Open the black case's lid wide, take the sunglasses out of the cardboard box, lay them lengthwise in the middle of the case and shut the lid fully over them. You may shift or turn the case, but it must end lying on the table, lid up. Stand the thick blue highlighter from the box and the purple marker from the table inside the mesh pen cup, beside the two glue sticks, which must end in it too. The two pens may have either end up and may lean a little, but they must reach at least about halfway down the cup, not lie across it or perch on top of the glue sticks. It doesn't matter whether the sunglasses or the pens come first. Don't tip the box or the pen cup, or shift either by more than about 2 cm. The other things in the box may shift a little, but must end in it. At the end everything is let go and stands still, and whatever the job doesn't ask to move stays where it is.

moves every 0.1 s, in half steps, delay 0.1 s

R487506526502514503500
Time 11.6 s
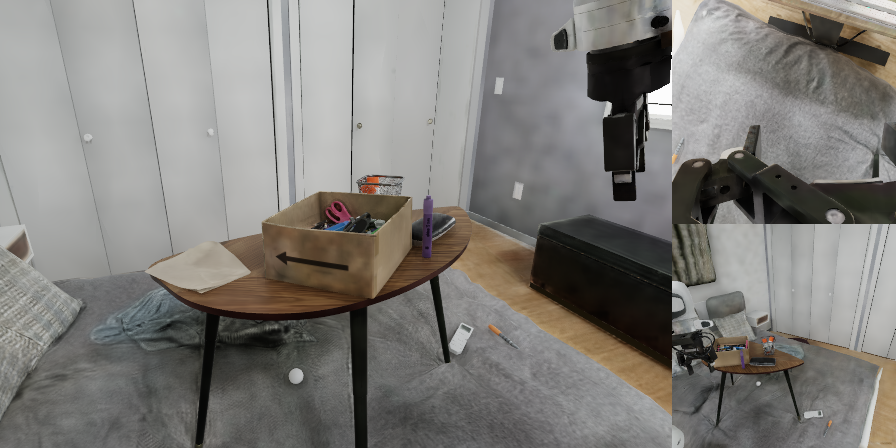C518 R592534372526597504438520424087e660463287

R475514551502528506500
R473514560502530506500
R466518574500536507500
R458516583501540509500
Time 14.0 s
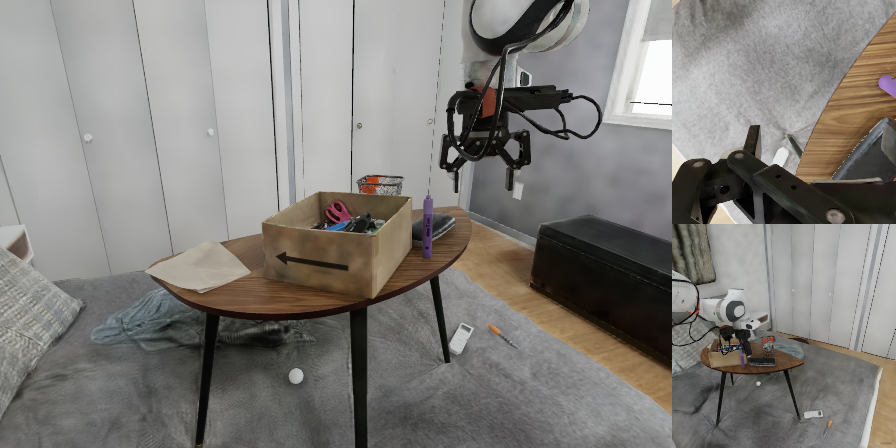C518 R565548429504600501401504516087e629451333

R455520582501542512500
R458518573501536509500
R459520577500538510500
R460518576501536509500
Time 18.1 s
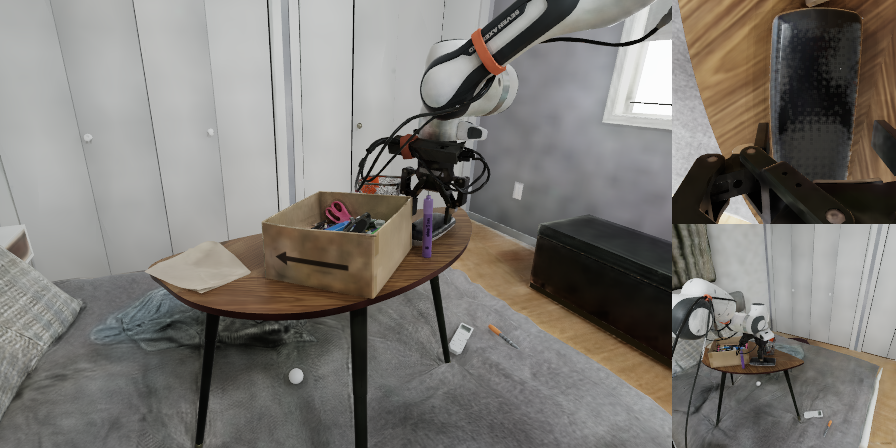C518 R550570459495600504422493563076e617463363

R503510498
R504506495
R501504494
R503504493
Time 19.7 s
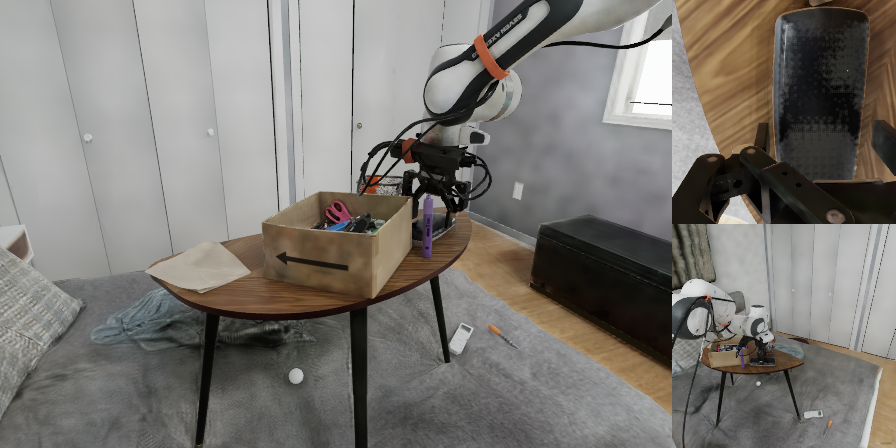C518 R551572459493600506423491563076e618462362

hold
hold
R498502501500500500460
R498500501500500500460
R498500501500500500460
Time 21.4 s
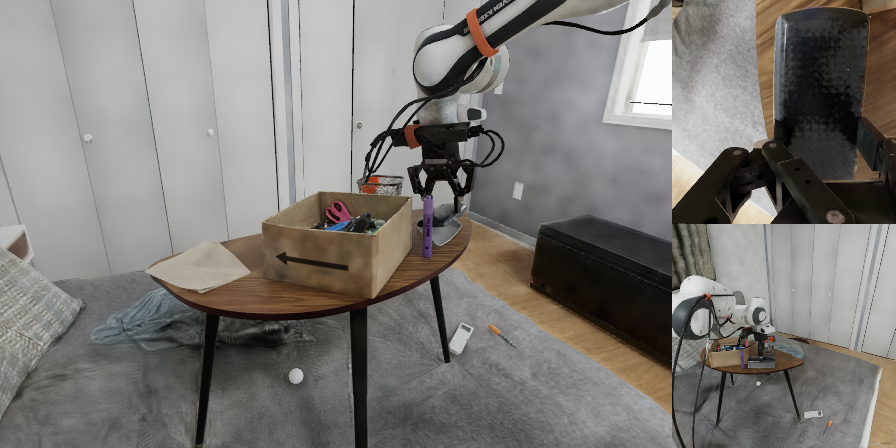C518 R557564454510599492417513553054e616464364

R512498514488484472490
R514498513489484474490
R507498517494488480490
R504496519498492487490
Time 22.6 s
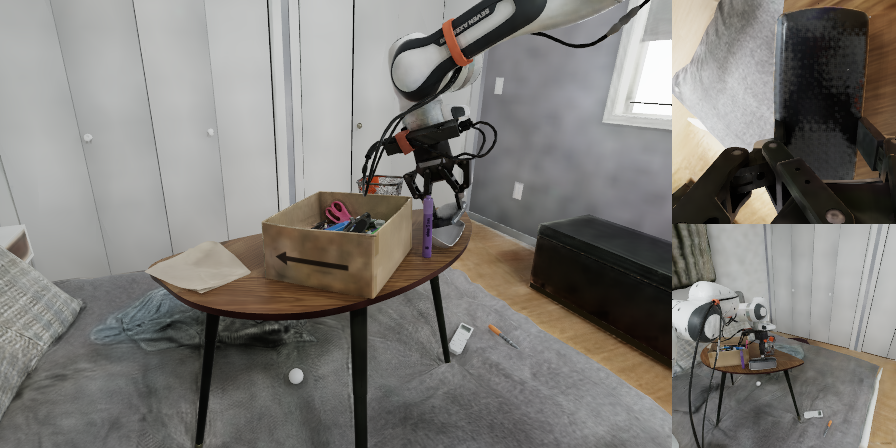C518 R559564455526596486415530544054e611470370

hold
hold
hold
R502500499500500500514
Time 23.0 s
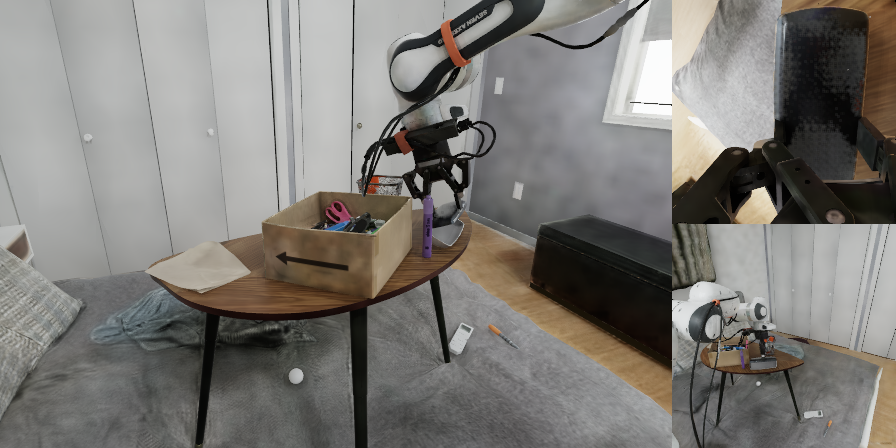C518 R559564455526595486415530544054e610470370

R502500499500500500512
R502500499500500500512
R502500499500500500508
R507474495506500513500
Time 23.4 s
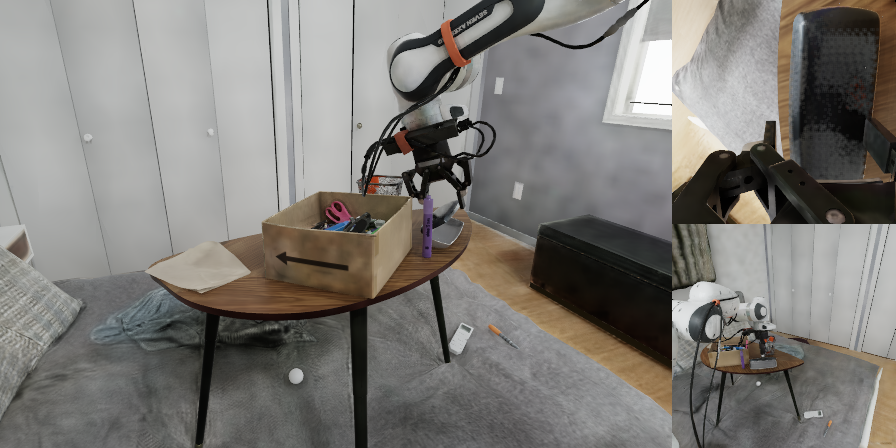C518 R559564455526595486415530544066e610470370

R510450493512500524500
R515444490519500538500
R520450479523502547500
R526468470524502552500
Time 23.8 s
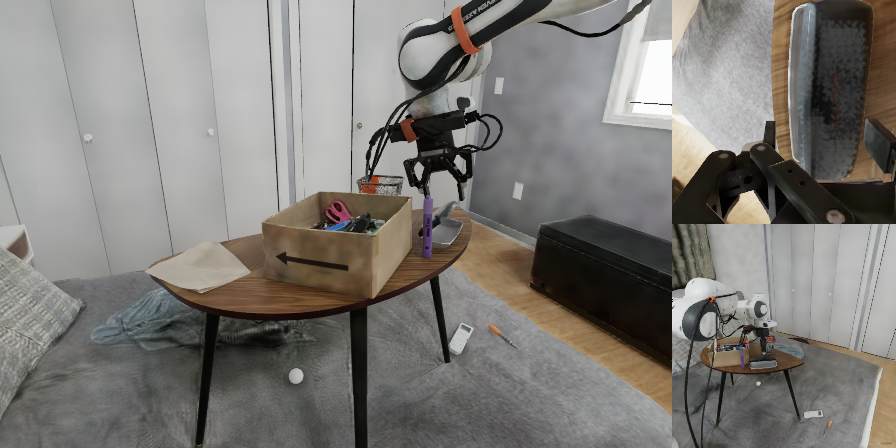C518 R558558458517598492412519545067e614466366

R529484461525502553500
R529494458526502552500
R531500457526504552500
R528502459519504535500
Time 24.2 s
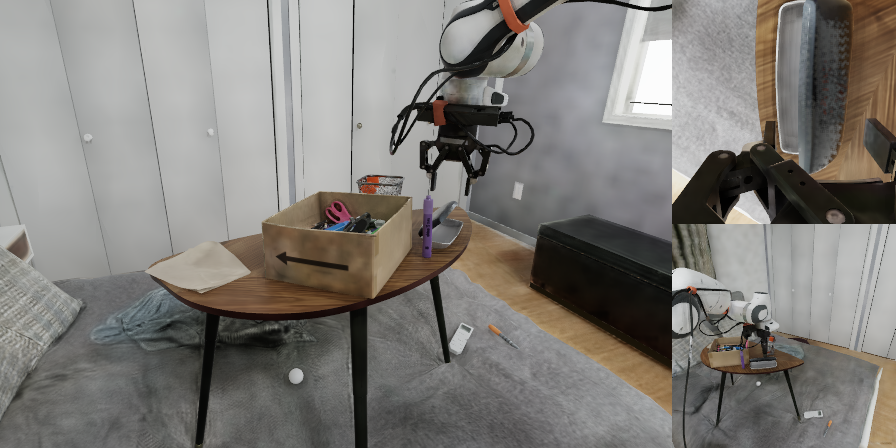C518 R560554458491600504411491544067e623457354

R528500463519504535500
R522498468521504537500
R519496475517506532500
R527496476518506534500
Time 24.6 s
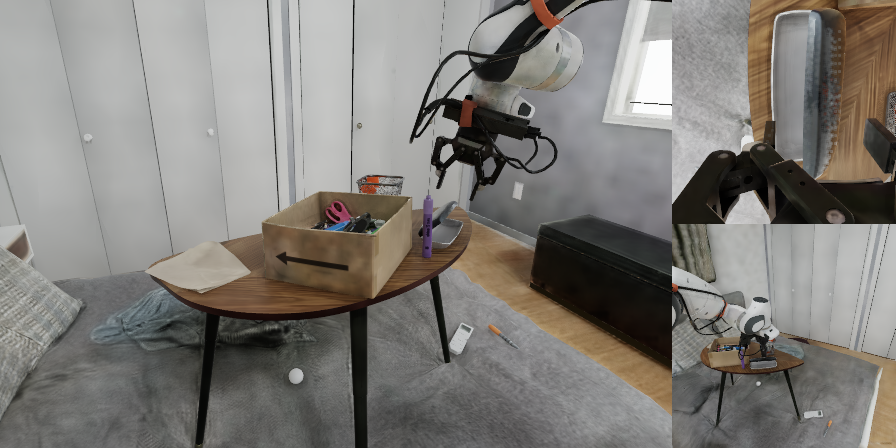C518 R562554455473596512414471542067e628453345

R528494478521506537500
R528496481519506531500
R530498484515506519500
R526498485508508509500
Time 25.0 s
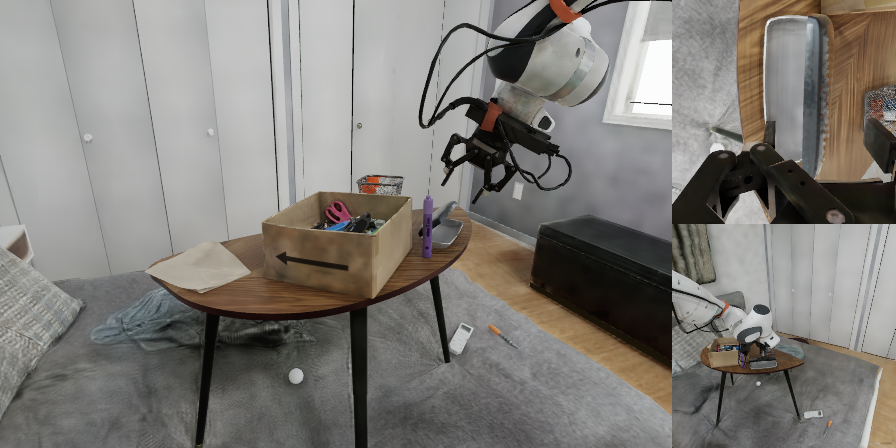C518 R563554453458589519421454539067e630452339

R518496487506508505500
R515496490505508504500
R514498493504506502500
R512500492
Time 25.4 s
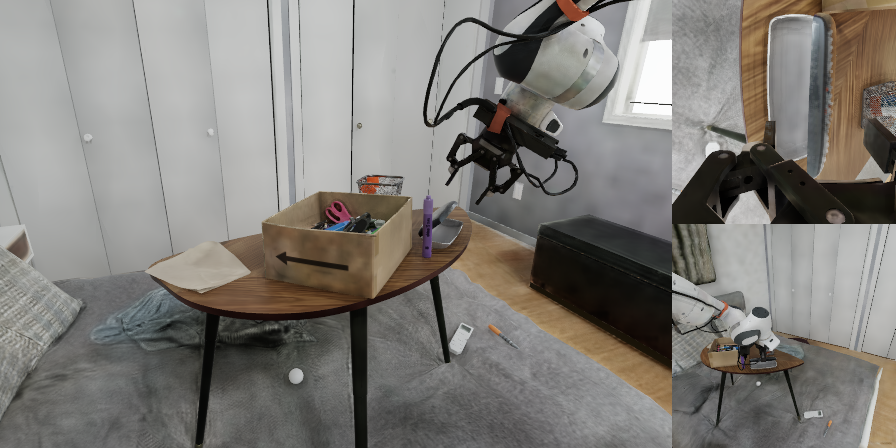C518 R564554452456587521422451539067e631451337

R508500494
R503498498
hold
hold
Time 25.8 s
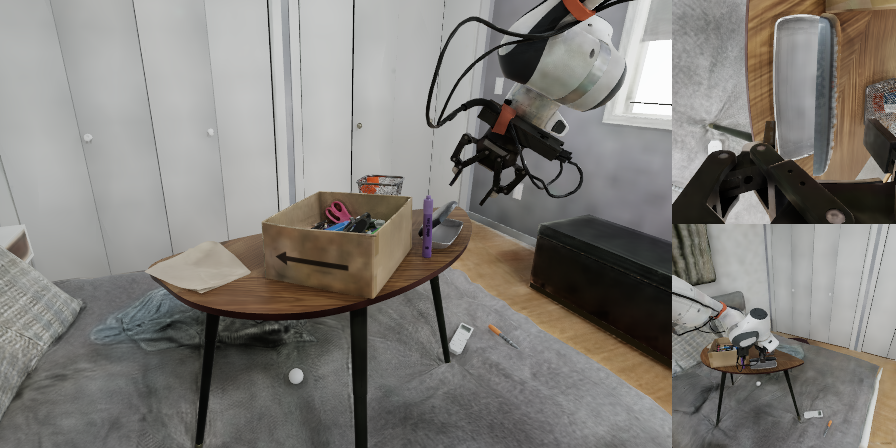C518 R566553451456587523423450540067e632451335

hold
hold
hold
hold
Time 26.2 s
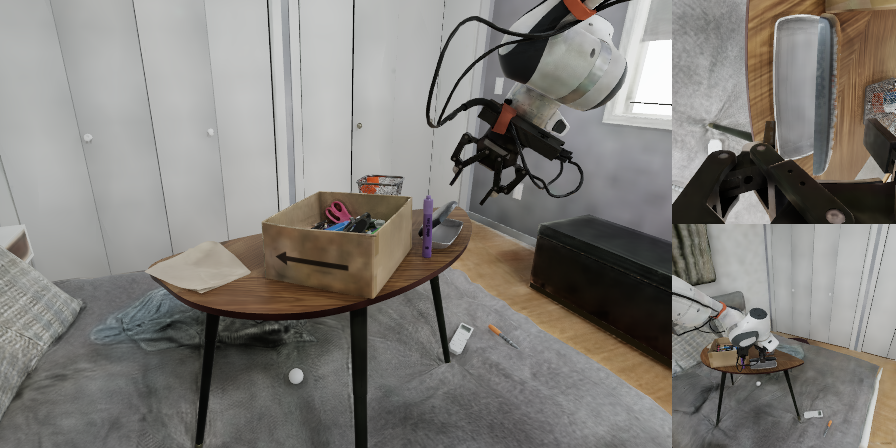C518 R566553451456587523423450540067e632451335

hold
hold
hold
hold
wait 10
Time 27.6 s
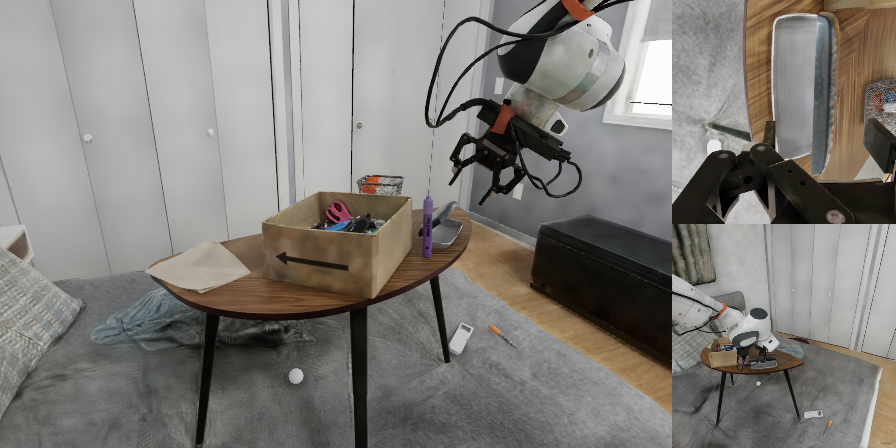C518 R565553452456587523423450540067e631451336

hold
R503514498505500511460
R505528497510500522460
R511542495516500530460
R519554492519502531460
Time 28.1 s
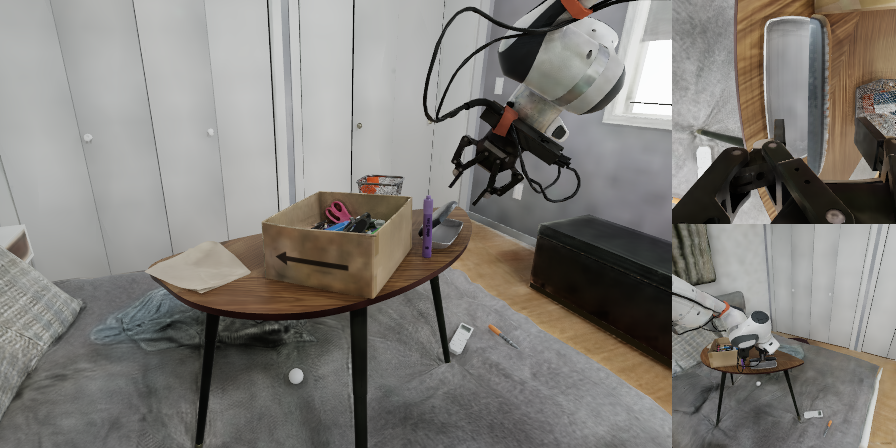C518 R564554452449582525427443539050e631451336

R513556494519502524460
R503554498517502517464
R491546504513500508473
R485540506508500502483
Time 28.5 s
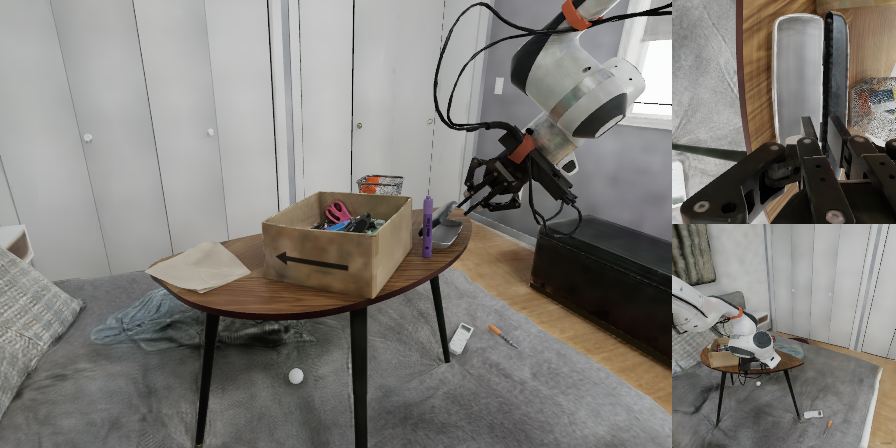C518 R565562452437572531437430535012e630452340

R484532509505500497493
R488520511
R489516512
R492516513
